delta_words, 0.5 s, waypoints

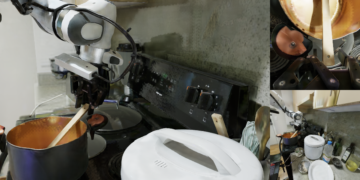R -166 277 814, -23 97 11, -82 -25 51, 50. Camera 494, 0 25 97, 100 0 0

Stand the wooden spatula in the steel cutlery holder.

R left 4 down 19 away 3 tipaway 1 tipright 1 close 1
